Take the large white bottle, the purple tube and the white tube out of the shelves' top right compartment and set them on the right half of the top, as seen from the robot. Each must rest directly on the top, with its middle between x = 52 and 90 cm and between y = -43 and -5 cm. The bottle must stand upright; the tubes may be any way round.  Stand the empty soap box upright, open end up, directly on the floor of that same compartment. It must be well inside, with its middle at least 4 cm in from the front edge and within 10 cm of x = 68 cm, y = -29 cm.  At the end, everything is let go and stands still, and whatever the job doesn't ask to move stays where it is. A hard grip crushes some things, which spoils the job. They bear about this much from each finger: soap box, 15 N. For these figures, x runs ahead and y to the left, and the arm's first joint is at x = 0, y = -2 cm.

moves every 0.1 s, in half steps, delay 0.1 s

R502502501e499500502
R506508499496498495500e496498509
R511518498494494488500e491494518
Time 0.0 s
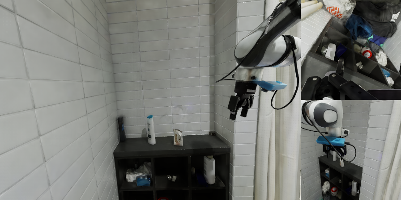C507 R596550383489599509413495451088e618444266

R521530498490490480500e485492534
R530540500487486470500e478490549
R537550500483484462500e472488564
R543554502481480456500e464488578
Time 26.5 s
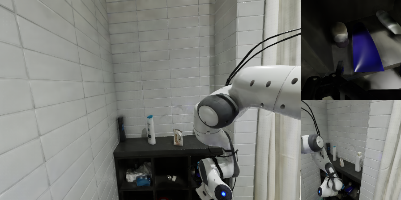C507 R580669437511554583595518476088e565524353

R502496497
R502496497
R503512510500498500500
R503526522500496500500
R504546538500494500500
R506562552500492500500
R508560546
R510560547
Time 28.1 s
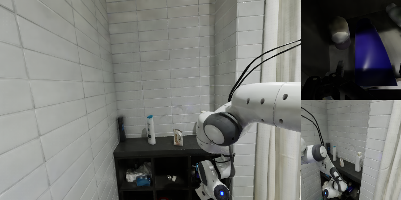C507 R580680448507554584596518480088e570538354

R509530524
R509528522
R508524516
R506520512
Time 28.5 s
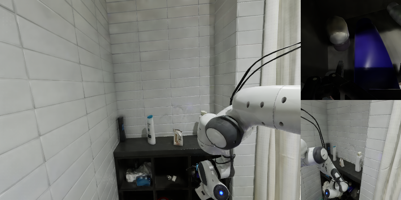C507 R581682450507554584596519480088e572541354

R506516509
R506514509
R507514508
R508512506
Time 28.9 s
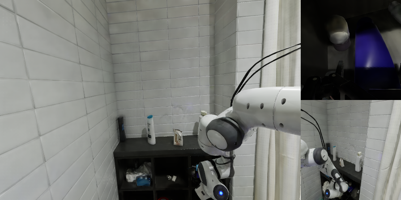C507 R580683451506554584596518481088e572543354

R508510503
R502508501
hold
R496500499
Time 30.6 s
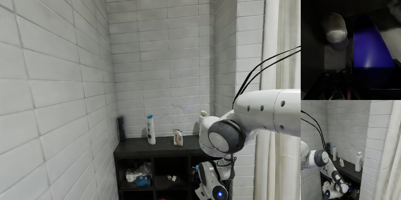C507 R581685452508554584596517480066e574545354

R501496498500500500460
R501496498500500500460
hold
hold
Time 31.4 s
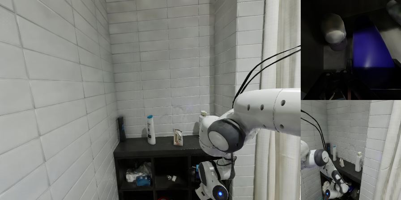C507 R582684452508554584596517479065e574544354

R497466500
R496472499
R494484498
R495494496
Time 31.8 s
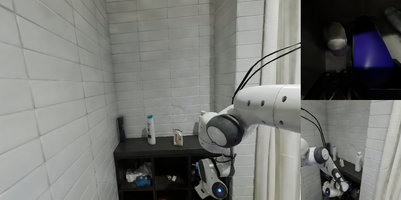C507 R582680452509554584596517478065e573540355

R495500496
R495500496
R496500499
R496498502
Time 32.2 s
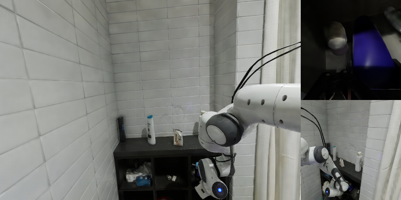C507 R582680451509555583596517479065e573539355

R498496503
R499496504
R502498504
R503498502
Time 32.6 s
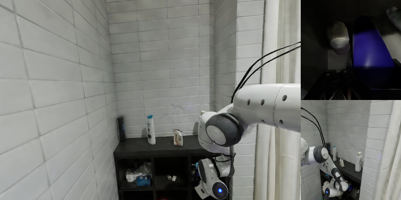C507 R581680451508554584596517480065e572539355

hold
hold
hold
hold
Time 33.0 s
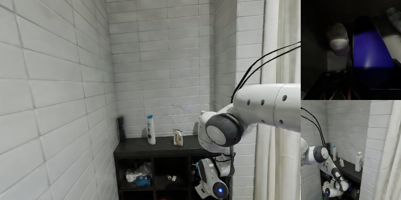C507 R581680452508554584596517480065e572539355

hold
R498498476
R498494453
R495488426500498500490
R494480408
R494474398
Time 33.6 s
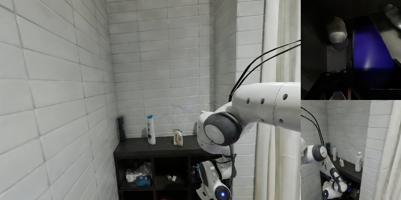C507 R581680446507553584597517480065e569537354

R493470395498498499490
R495468394
R493468392499498502490e449442474
R494472418e458456476
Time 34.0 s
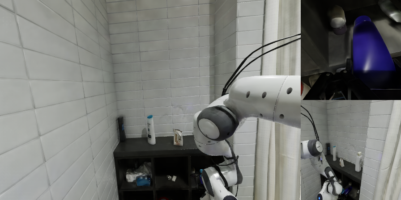C507 R581678432506553584597517482065e562531351

R493466422
R493458425500498500490
R497450420
R500456437
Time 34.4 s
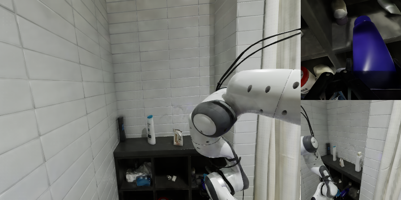C507 R579674419504554584597518484065e556525347

R496426439501500498490e465426466
R492396441e466398459
R488360459501500498490
R488334473501500498490
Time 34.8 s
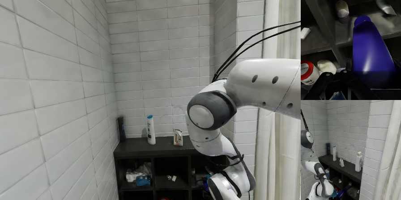C507 R579666410502554584597517486065e551516342

R487320488502500501490
R488318496500498500490
R491320496
R490322497
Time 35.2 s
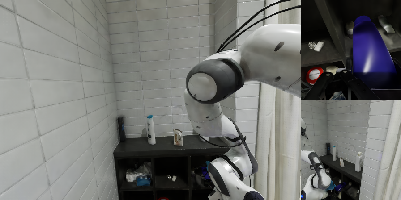C507 R576643408501553585598518488065e550496335

R487322498497498498490
R484322498498496496490
R483324512498494496490
R484326528498494496490
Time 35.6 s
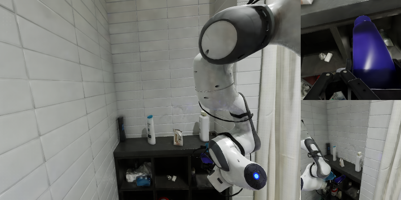C507 R575620408500553585597519488065e557475326

R485360556500494497490
R490390580501494496490
R493422592501496496490
R498458606500496493490
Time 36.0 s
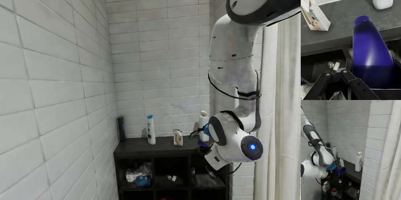C507 R573602413497554584597520490065e568460319

R500484620500498493490e515526554
R501498623499498492490e511538566
R501514628499498492490
R500524630497496490490
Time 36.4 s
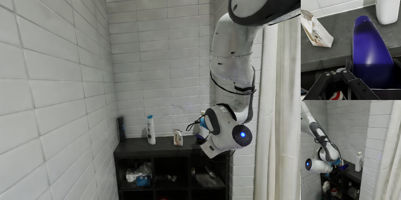C507 R573597425497553585597521490065e572460322

R497530628499496492490
R497534628497496490490
R498534626496496492490
R497532618496496492490e530564580
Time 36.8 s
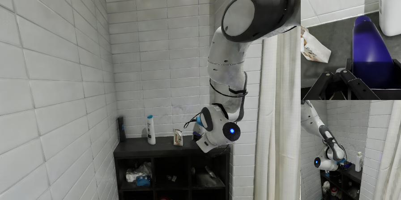C507 R574599438498553585597521490065e574466331

R494526598498494493490
R496532582498496493490
R496534569498496493490
R494536561498496493490
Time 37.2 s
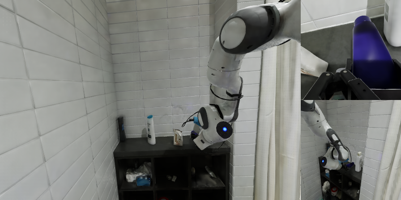C507 R574602449498553585597520490065e577471339

R494534555496496495490
R494528548496496495490e527536540
R496526542496496495490e532530537
R500524537498498496490
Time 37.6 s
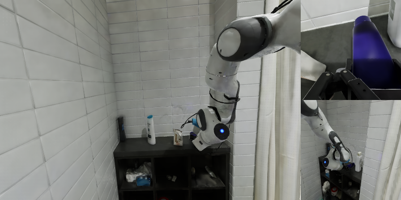C507 R573606453498553585598519491065e578475342

R504522535
R500524533
R498524533e527528530
R496520532e531526528
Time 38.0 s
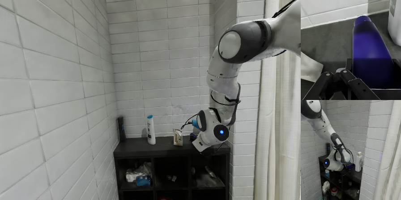C507 R574609453498554584598519490065e580477345

R500514533
R505508534
R505504534
R502502531
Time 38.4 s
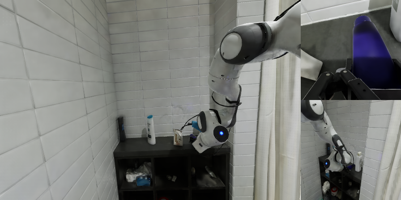C507 R573611454497554584598519491065e583478346

R500504527501500496524
R501504518500500497524
R501506508500500497524
R500506500498500499517
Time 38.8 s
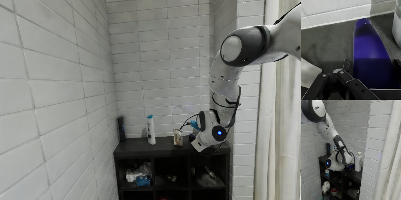C507 R573610458498553585598518492076e584480348

R500506493497500500508
R500504493
R500502493
R501500496
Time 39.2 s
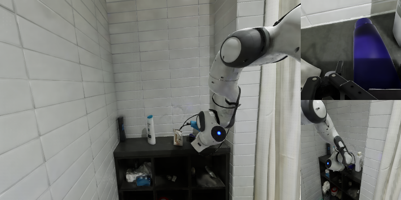C507 R573611458498553585598517492089e584480348

hold
hold
hold
hold
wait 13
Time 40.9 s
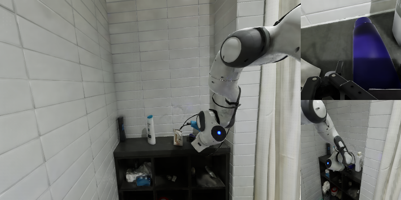C507 R573611458498554584598518491089e584479348

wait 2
R498480483
R496462469
R493442440500502497500
R488426416501504496500
R491442396500508493500e500416430
R501460386501512488500e496426432
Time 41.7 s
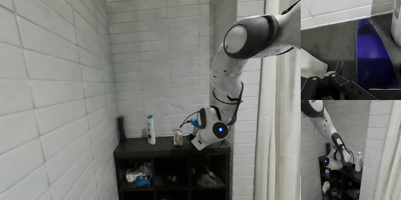C507 R571605451497555584598519491089e585474343

R511478386504516485500
R526514402505516484470
R535540419505516484470
R542556437505514484472
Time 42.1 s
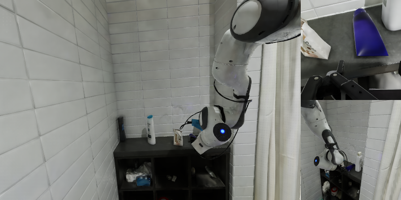C507 R571604436503556583598516485081e584466336

R548572463505514484482
R548584483505512486491
R547596498505512486500
R535576504503510490500
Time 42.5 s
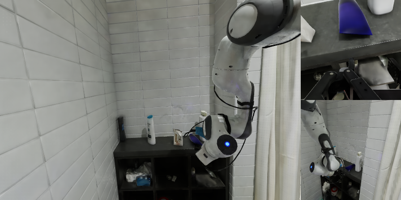C507 R577612429510555583598511481058e581469338

R534582511503510492500
R535584516503510492500
R543594520503512492500
R536578519505510494500
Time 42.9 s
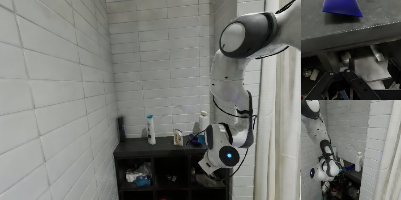C507 R581623427513555583597509479058e579476343

R538586519505512494500
R540590517503512492500
R542600517503512492500
R536580515503510492500
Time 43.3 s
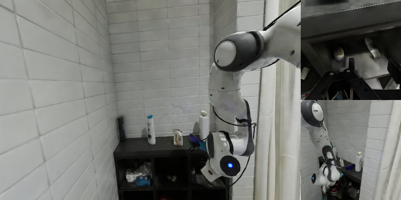C507 R585633428516555582597507476058e578484348

R538586516505510494500
R541590516505512494500
R546598515504512491500
R538582513503510492500
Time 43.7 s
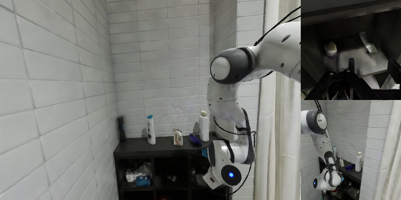C507 R589643428519555582596506474058e577493353

R540586513503510492500
R542590514506512492500
R546600515506512492500e493608522
R538582513506510492500
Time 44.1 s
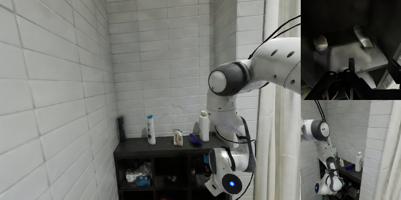C507 R593654428522555581596504471058e578503356

R538584526503510492500
R543584540504510491500
R548586553504510491500
R550582570502508491500
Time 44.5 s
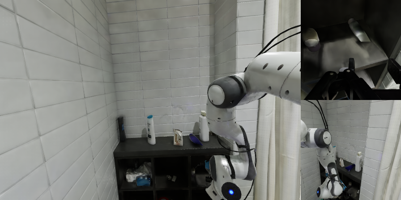C507 R597663431525553581595504468058e578513358

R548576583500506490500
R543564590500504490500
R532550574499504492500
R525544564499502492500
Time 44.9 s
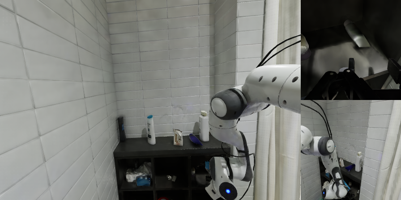C507 R602670441527552581594503466058e582523360

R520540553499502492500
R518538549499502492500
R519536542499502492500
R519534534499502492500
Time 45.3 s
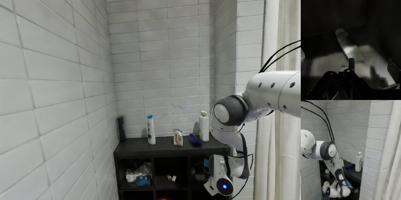C507 R603673449527552581594504466058e586529361

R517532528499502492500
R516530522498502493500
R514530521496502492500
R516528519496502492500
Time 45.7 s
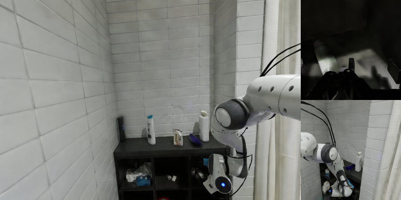C507 R604674453527552581594504466058e588533361

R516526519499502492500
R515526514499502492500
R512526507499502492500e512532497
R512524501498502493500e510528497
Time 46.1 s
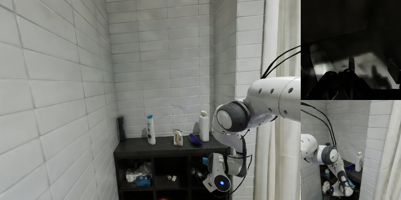C507 R604675456527552581594503466058e589535361

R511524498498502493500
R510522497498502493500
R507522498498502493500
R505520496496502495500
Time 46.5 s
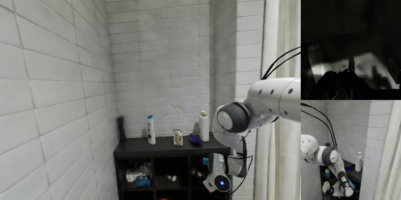C507 R605675456528552581594502466058e589536361

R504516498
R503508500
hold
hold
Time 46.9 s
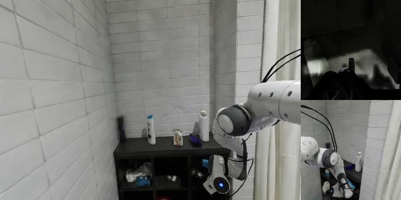C507 R606678456530552580594500465058e590538361

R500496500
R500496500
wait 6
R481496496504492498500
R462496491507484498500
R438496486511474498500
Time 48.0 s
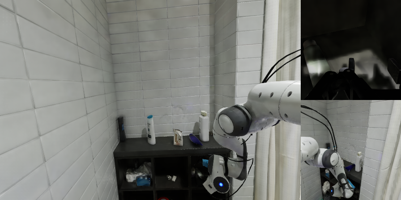C507 R605678456529552580594500466058e590539360

R425496484514470498500
R424496481516470499500
R444494485512478501500
R452494487512480501500e452502487
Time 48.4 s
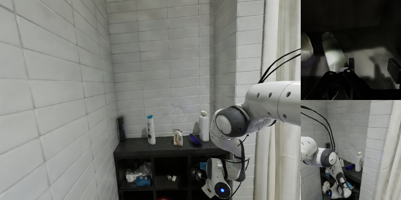C507 R597678455521549585597498477058e586539360

R462494491510482503500e454504485
R463492492512482501500
R464494495512482501500
R466496495510482503500
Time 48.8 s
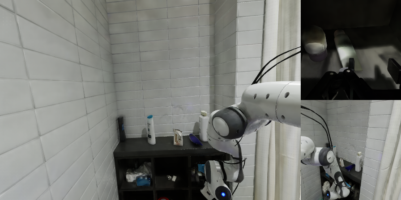C507 R592678453517547587598498482058e582539359

R471498496510482503500
R474498495510484503500e459512482
R475498494510484503500e454514481
R476498495508486503500
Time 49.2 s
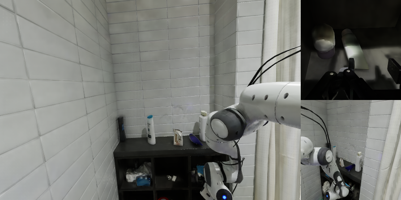C507 R589678453513545588599498487058e579539358

R478496496508488503500
R486496499508490503500
R493496500506492505500
R494496501506494505500
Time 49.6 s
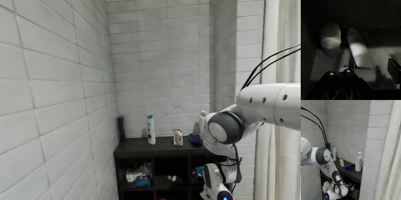C507 R587678452510544589599498490058e576540356

R494496501506494505500
R491498498505494504500
R491500498503494502500
R494500498
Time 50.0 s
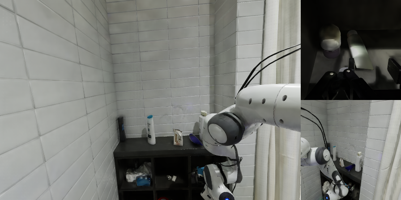C507 R587678452508542590600499491058e575540356

hold
hold
hold
hold
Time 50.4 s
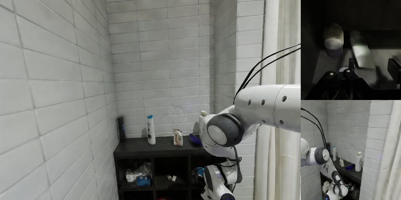C507 R586678452506542591600500493058e574541355

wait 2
R499506514
R498514526
R497522538
R498530543
R501532538
R502534534
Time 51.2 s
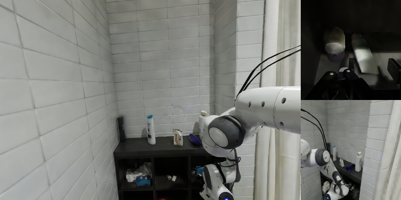C507 R585678456506541591600501493058e576543355

R503532530e518554489
R501532526e517552488
R500526523
R498526519
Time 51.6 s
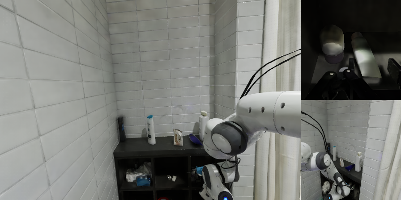C507 R586681459505541591600501494058e578548355

R500526517
R501528518497506498500
R505524516497506498500
R506520515497506498500
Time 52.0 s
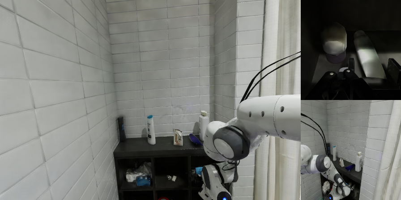C507 R585683461504541591600501495058e579551354

R507516510498504496500
R507512508498504496500
R507510508498504496500
R505510506498504496500
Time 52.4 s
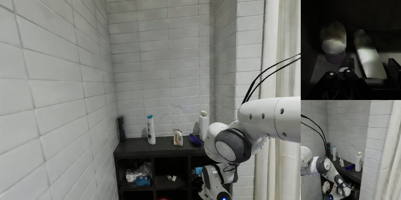C507 R585684461504541591600501495058e580554353

R505508506
R505506504
R502504501
hold
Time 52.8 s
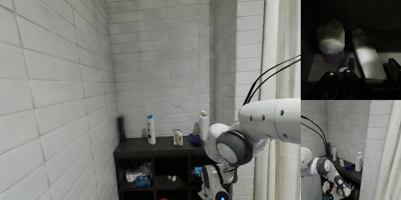C507 R586685462506542591600500493058e581555353

hold
hold
hold
hold
R500498500499502502460
